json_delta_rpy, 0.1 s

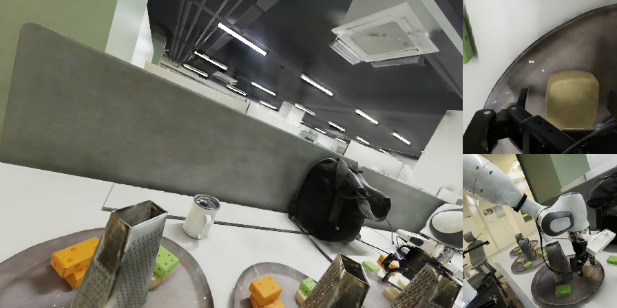R 511 -363 20, 2 15 -99, -100 4 -1, 86. Camera 312 513 346, 88 -45 -16, -37 -86 36

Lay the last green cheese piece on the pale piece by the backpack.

{"arm": {"position": {"x": 4.6, "y": -2.9, "z": 6.2}, "rotation": {"roll": 0.2, "pitch": -0.1, "yaw": -4.1}, "grip": 0.95}}
